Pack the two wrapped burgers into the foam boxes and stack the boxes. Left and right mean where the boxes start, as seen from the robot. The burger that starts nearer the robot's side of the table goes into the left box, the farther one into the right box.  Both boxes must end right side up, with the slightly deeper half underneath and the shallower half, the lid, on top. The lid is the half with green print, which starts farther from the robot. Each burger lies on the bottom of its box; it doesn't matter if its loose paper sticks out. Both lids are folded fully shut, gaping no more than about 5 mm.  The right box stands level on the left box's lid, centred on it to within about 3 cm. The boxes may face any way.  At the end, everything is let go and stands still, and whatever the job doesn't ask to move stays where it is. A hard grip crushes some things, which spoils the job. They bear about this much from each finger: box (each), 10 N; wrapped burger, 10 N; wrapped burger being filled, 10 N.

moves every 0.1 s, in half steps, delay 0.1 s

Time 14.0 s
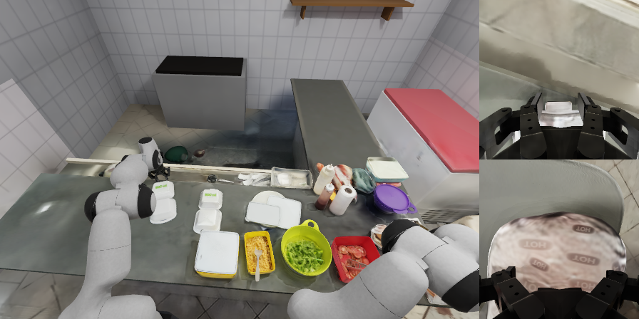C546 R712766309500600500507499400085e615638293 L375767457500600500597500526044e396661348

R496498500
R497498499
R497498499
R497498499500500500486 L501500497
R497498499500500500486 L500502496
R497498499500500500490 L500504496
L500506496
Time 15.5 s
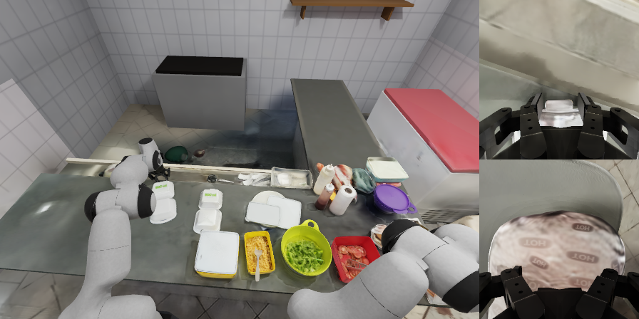C546 R711765309500600500507500400071e614637293 L376768457500600500596500526042e396661348

L499508498500502500492
L499510498
L499510498
L499510498
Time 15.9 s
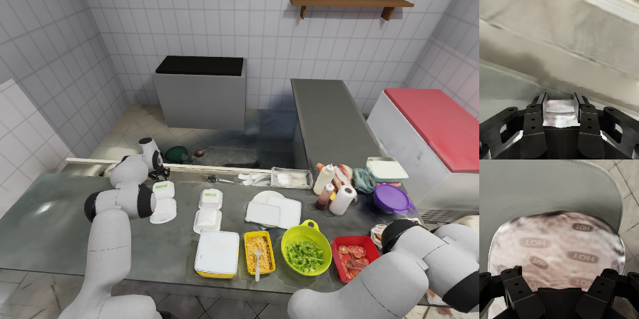C546 R711765309500600500507500400071e614637293 L376768457501600500596499526034e396660347

L499510498
L499510498
L499510498
L499510498
R500484500 L500488500
R500466500 L500468500
R500436500 L502438499
R500408500 L501410497
R494388500 L505386487500502500500
R486378497 L506372474501502502500
R473378498 L509368459505502502500
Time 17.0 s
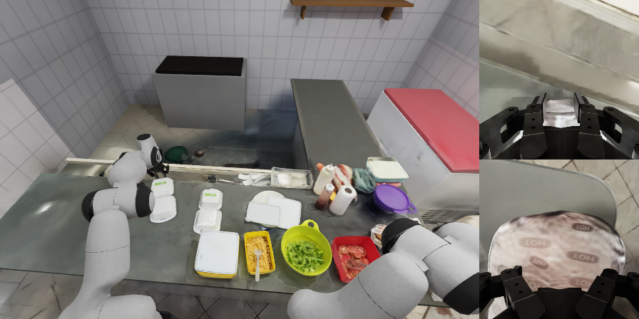C546 R712756310501600501508501400071e611633291 L376759458501600501596499527033e397656346

R465384500 L512368447509502505500
R454392504494504502500 L514368442514502507500
R448396507494504502500 L513366438519502509500
R441402510494504502500 L511362439520502511500
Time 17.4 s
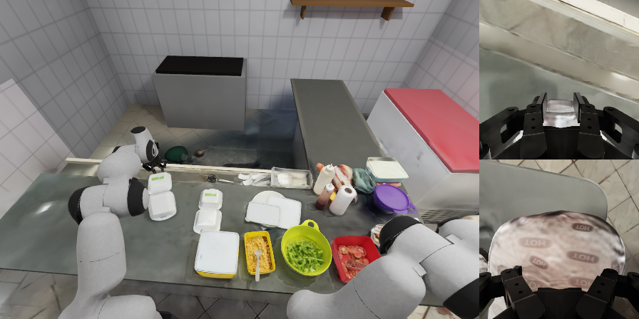C546 R709741313501600502509502400071e604625288 L377742454501600507596497527033e398641338

R437404511494504502500 L507358440522502510500
R451428503494504502500 L503376451517502510500
R467450494494504502500 L502400462512500508500
R483472485494504502500 L498426475508500508500
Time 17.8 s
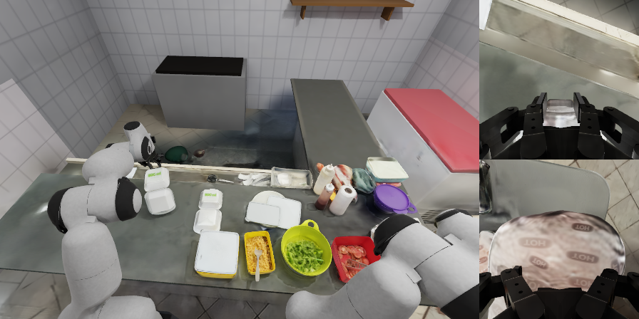C546 R702730317501600502509502400071e597619285 L379725449499599516597497526033e401627327

R491484480494506502500 L496446486506500508500
R498488479494506500500 L495458493503500507500
R499486483494504500500 L497462497503500507500
R500484489496504500500 L496462500503500507500
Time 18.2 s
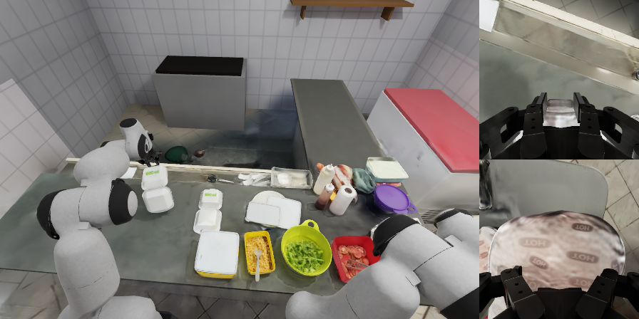C546 R700730315500600501508501400071e596617284 L379718446498598518597497525033e401622322

R498484496 L496462500503500507500
R500488500 L495460498503498507500
R501494502 L495460498502498506500
L496466495500498506500
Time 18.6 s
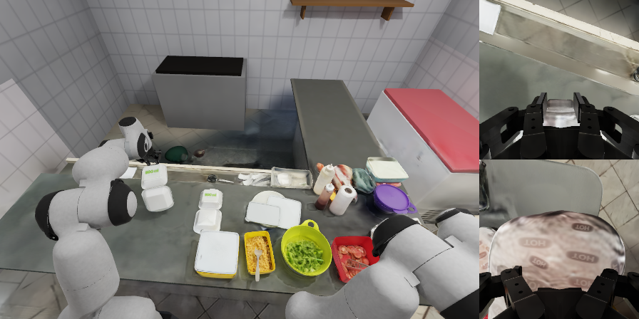C546 R700727314500600500506500400071e595617284 L379716446498598520597497525033e401622321

R503504501 L496472495500500506500
R502504499 L496476495500500506500
R502504499 L496480495500500506500
R503504501 L496480495500500506500
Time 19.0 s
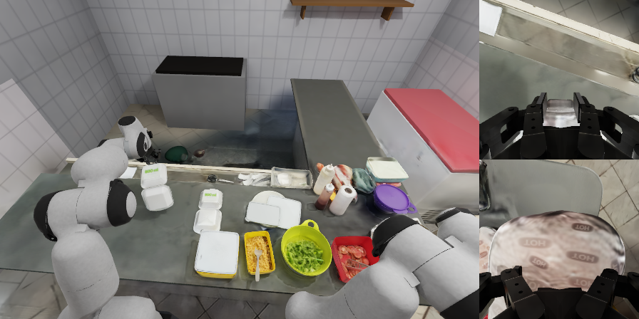C546 R700727315500600500506500400071e595617284 L379714446498598520597497525033e401621321

R502504499 L495478498500500506500
R502504499 L497480499
R502504499 L499484498
R502504499 L498494496
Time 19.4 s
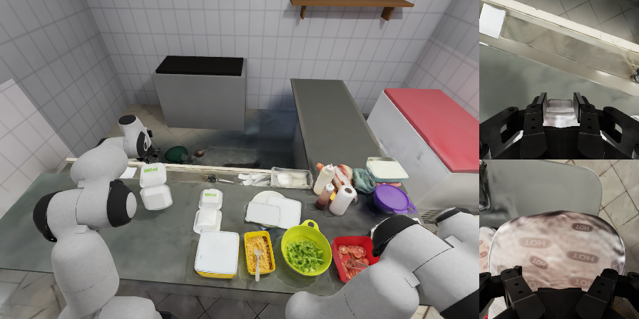C546 R700727315500600500506500400071e595617284 L379712446495598521597499525033e402620320

R503504501 L498500496
R503504501 L498504496
L499504498
hold
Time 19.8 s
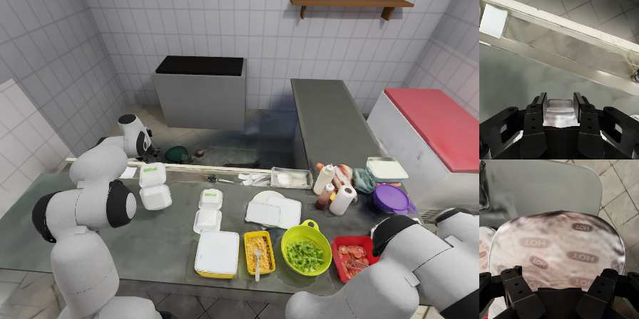C546 R700728314500600500506500400071e595617284 L378711446495598521597500525033e402620319

R504498500
R504498500
R504498500
R504498500
R504498500
R503498501
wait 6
R486498508 L511500506500508500500
R469496515 L522500510500518500500
R444494528 L541500515500532500500
R419490539 L552500519500544500500
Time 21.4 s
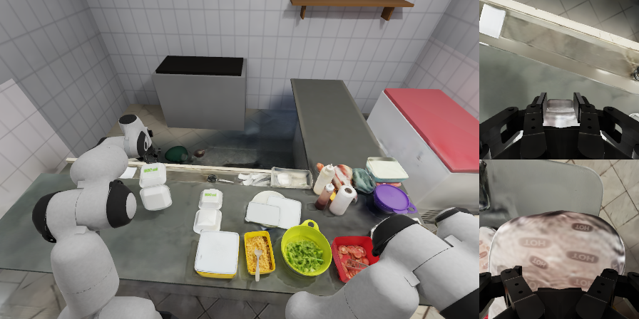C546 R700728315500600500507500400071e594617284 L380712446495598520598500522033e402620319

R400486546 L560500524499550498500
R390482549 L561500526499554498500
R387480546 L561500531501554497500
R387480541 L559502532500554496500
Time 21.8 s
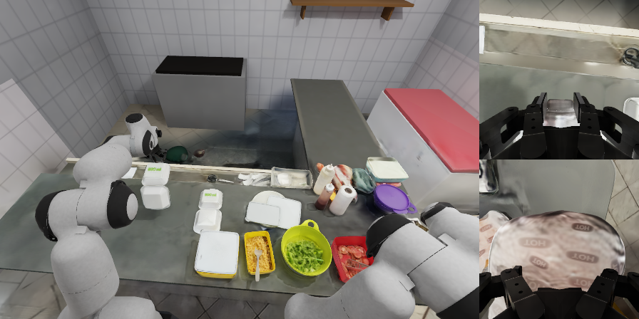C546 R689727322500600498507498400071e589614283 L389711447498598520600502500033e403620320

R386480539504504498500 L558504530500554496500
R388482539 L557504528500556494500
R387482537 L558504523500556494500
R389484536 L559504521500556494500
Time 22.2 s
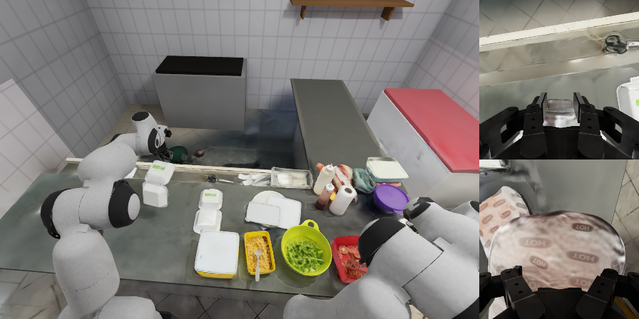C546 R676725329499600498506498400071e582610278 L398711450503598519597502474033e404621321

R388484534503504497500 L558502514501554493500
R388484532 L558502508501554493500
R387484530 L556500500503554492500
R386486529 L555496492503556492500
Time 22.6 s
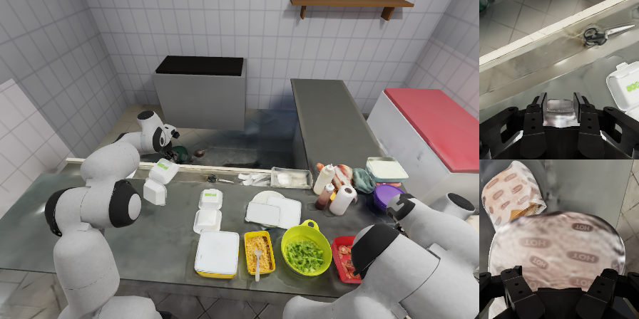C546 R662723335499600498505498400071e576607274 L408711450508598517587501450033e404622322

R387486526504504498500 L551492483506556489500
R388488523504504498500 L547488472508554488500
R389488521504504498500 L539478458512552482500
R389488519 L532470443515548479500
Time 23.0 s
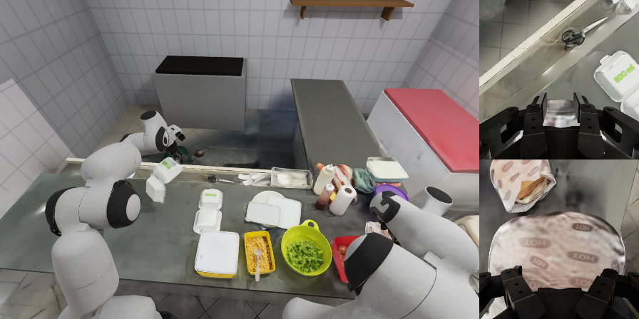C546 R648722340499600498504498400071e571605269 L416711449516597516571500429033e404622321

R387488515 L523462432518546475500
R386488513503504497500 L516460424521544474500
R385490511503504497500 L509458418522542471500
R387490509503504497500 L505460413522542471500
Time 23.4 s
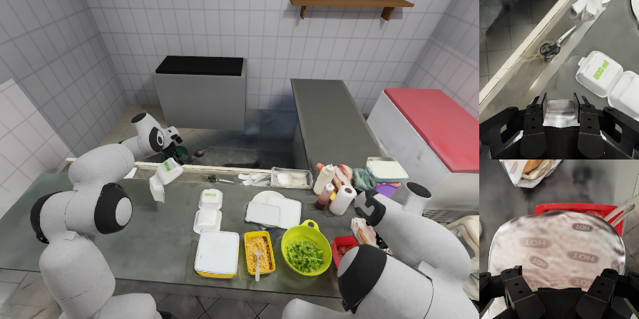C546 R634721344499600498503498400071e566604263 L421706441532593516553497415033e402617315

R388490508 L500462409520540470500
R389492505 L498462403520540470500
R389492504503504497500 L496462402517538469500
R389492499 L491462402516536467500
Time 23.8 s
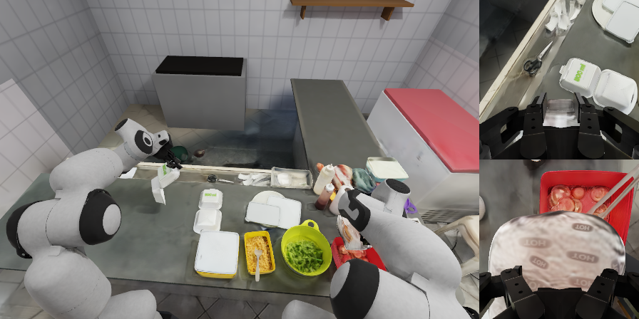C546 R619720347499600499502499400071e561604258 L421701430549586515535497406033e400612306

R388494497 L489464403515534468500
R387494495 L486466406514532466500
R387494494502504499500 L483466407514530466500
R386496492502506499500 L480466411514528466500
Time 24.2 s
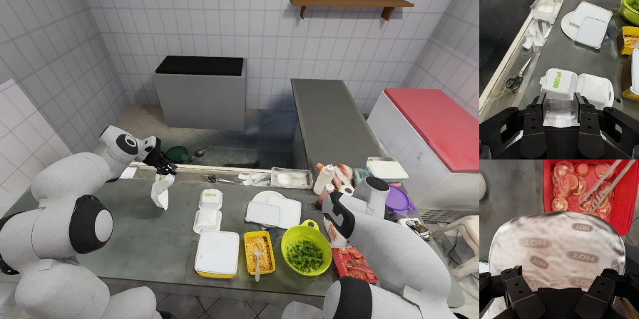C546 R604719349501600499502499400071e558604253 L419696416564576508517496402033e399609299

R385496490503506501500 L476468412511526465500
R382496489503506503500 L474468413511524465500
R383496486502506504500 L473470416511522465500
R383496484502506504500 L472470418510522463500
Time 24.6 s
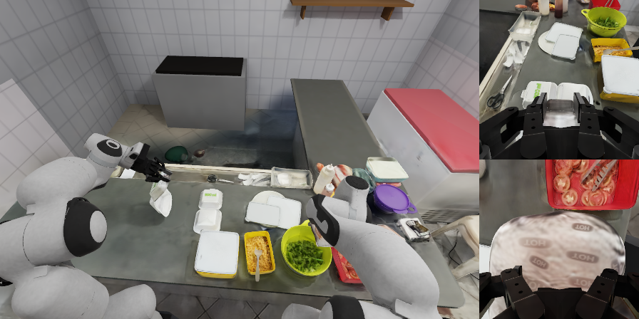C546 R590719350502600499501499400071e555604249 L416692403576565499503496400033e398608295

R384498482502506504500 L468472420510516463500
R383498480502506504500 L467472423510510461500
R384498477500506504500 L466474425508504462500
R386498477499506503500 L464474426507500460500
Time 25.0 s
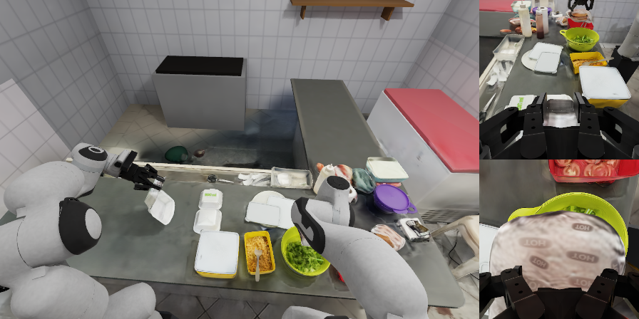C546 R575719351502600500500500400071e552605245 L411689390586551491493496400033e395608294

R389498478499506503500 L464478426507498460500
R389498478499506503500 L464480426509498459500
R390498477499506503500 L463490429509496459500
R390500477499508503500 L462500431507494460500
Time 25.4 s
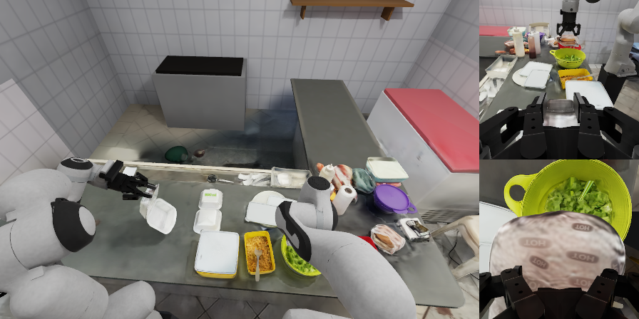C546 R559719351502600500499500400071e551606242 L405687378593535489490496401033e392608293

R393500478499508503500 L463516438507494460500
R393500478499506503500 L462528442507494460500
R396500479499506503500 L463542448508494462500
R395498482499506503500 L462552451506494463500
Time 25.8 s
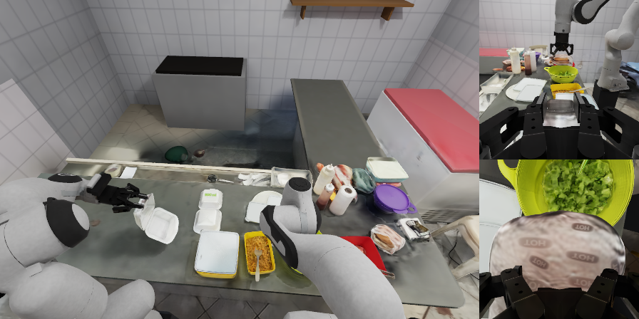C546 R544719350502600500498500400071e551606241 L400688367598518490490496401033e388609294

R394496486499506503500 L462560455505496465500
R393496489499506503500 L460566456506496467500
R391498489497506503500 L460572463506498469500
R392502491495506504500 L461574469506498469500
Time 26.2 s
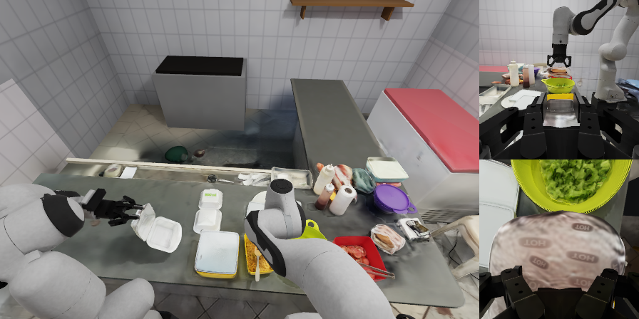C546 R530718349502600502497502400071e550606240 L395697359600502491491497400033e380614299

R390504492495506504500 L459578476507498471500
R390506492495506504500 L456580484507498471500
R388506493495506504500 L461576495508498477500
R388506493495506504500 L464570502507498482500
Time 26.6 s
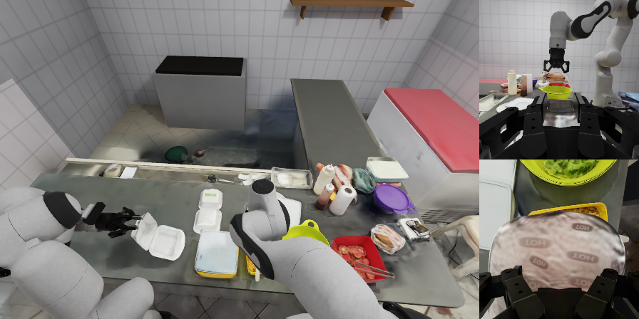C546 R516718348502600502496502400071e549606243 L391707354599489492492497400033e371621307

R388506493495506504500 L472564505508498488500
R389506495495506504500 L477560507508498492500
R394506495495506504500 L482554508509500496500
R405506497495504504500 L483550507510498498500
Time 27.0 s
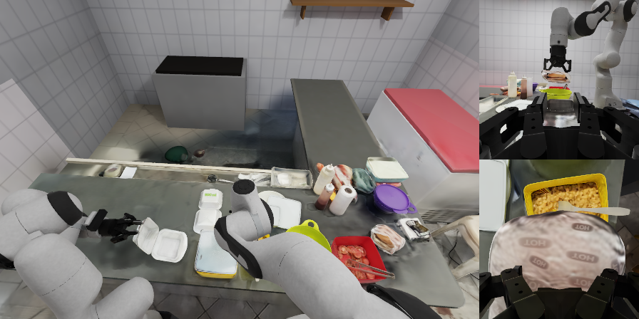C546 R501718348502600501495502400071e547605248 L389716354598483492492496400033e365629313

R420508497497504503500 L486546508511498500500
R447508498 L488536507509498501500
R458508498 L488526507510498502500
R463508500 L491520508510498502500
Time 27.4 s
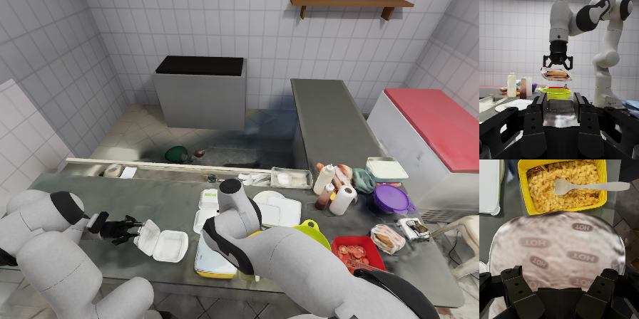C546 R490718347500600500494500400071e546605253 L389720354598481492491497400033e362633315

R465506500 L491516508510498502500
R467506499 L492516508510498502500
R469506498 L492516506510498502500
R471506499 L493514505508498503500
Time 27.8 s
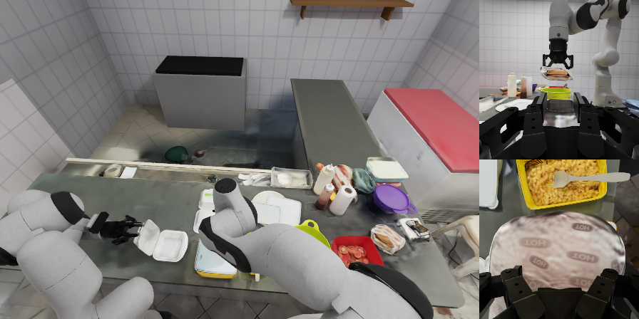C546 R486718347500600500493500400071e546605256 L388721354598481492491498400033e362633315

R471506499 L495510504
R473506498 L497506503
R478506499
R484506498
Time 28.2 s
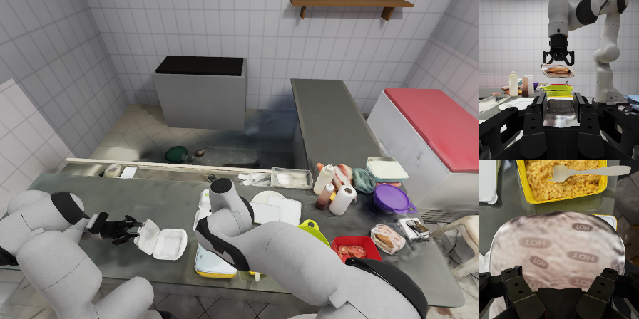C546 R483718347500600500493500400071e545605258 L387723355598483492492501400033e361634316

R488506498
R492506497
R492506497
R495506498
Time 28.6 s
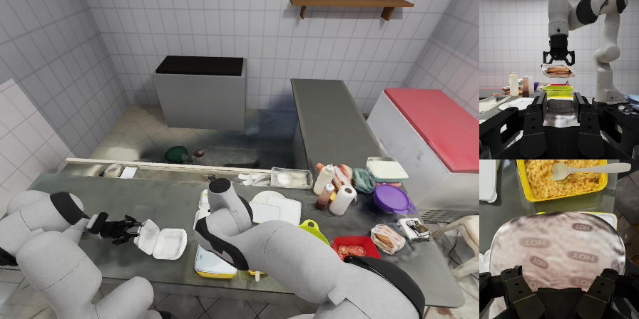C546 R482718347500600500493500400071e545605259 L387723355598483492492501400033e361634316

R495504498
hold
hold
hold
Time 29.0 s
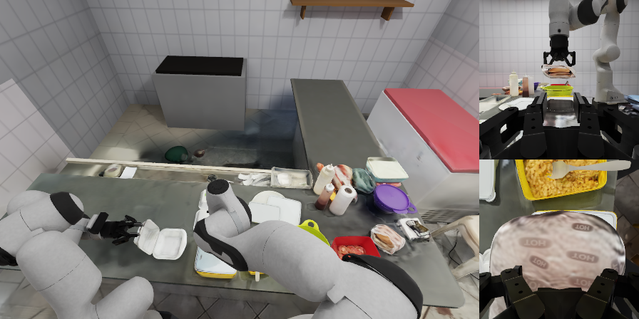C546 R481719347500600500493500400071e545605259 L387723355598483492492501400033e361634316

hold
R486500502
R468502502
R441504505
R420506506
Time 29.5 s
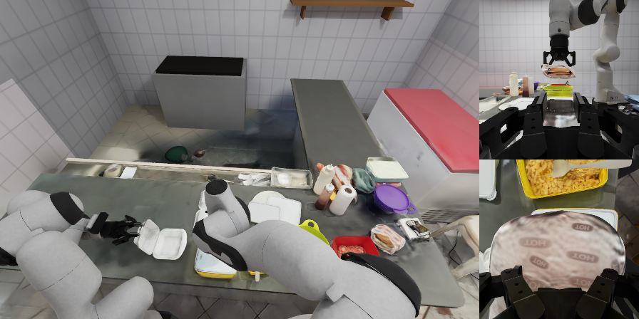C546 R479719347501600501492501400071e545605261 L387723355598483492492501400033e361634316

R408508508
R402510509
R401512512
R399512512
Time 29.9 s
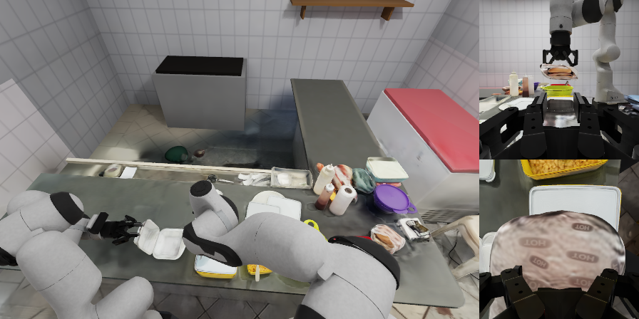C546 R467719348501600502493502400071e543606269 L387723355598483492492501400033e361634316

R399512512494500502500
R401512512494500500500
R403510511494500500500
R404510510493502499500
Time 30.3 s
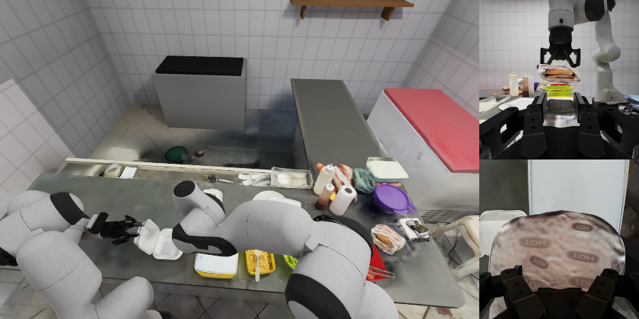C546 R453720349499600503493503400071e541609282 L387723355598483492492501400033e361634316

R406508509492502497500
R409508510492502497500
R411512511493500494500
R412514513493500494500
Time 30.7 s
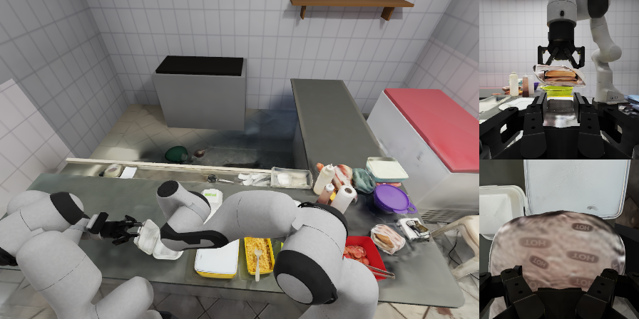C546 R438722349498600502493502400071e536614293 L387723355598483492492501400033e361634316

R415524514493500494500
R415530514494502496500
R422542516496502495500
R426550516496502495500
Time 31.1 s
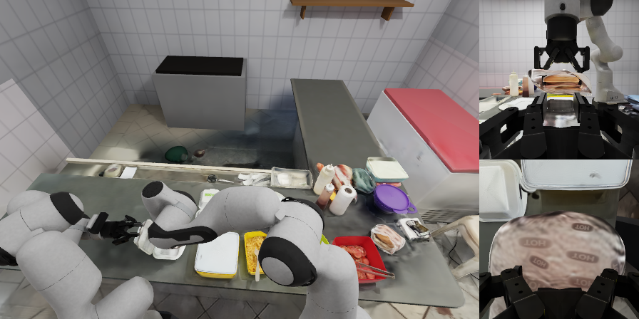C546 R425725350498600501493501400071e529622301 L387723355598483492492501400033e361634316

R436562514495500493500
R445568514495500493500
R458576513498500494500
R469580513
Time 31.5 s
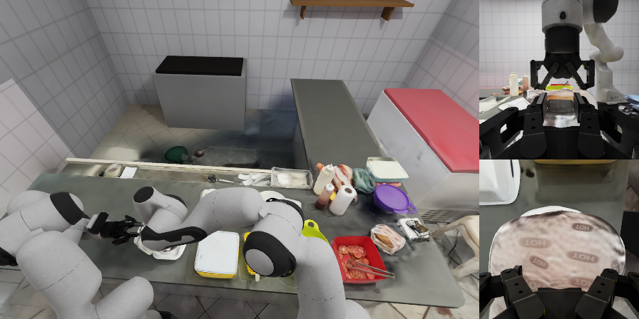C546 R415735351498600500493500400071e521631307 L387723355598483492492501400033e361634316

R479582513
R483582511
R488578512
R492576512
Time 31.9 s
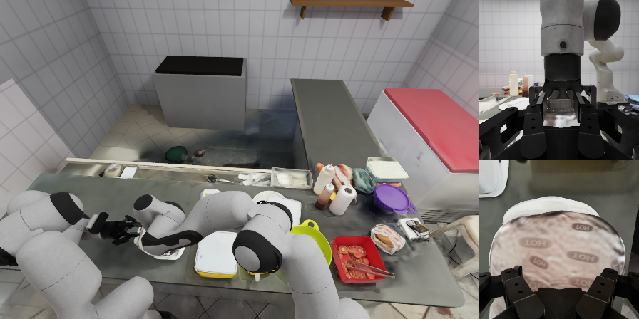C546 R412749351501600499493499400071e515639311 L387723354598483492492501400033e361634316

R493564514
R495556513
R495544513
R494534511
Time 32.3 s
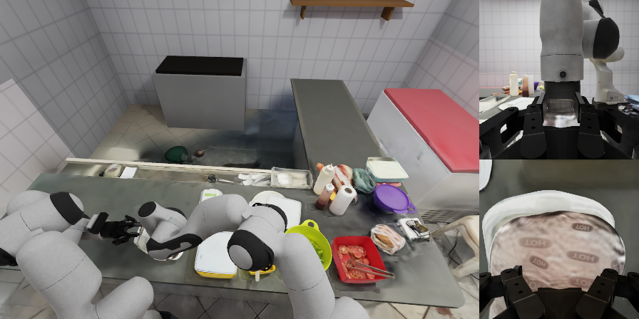C546 R412761351501600499493499400071e512644313 L387723355598483492492501400033e361634315

R494518511
R494510507
R493506505
R493504505
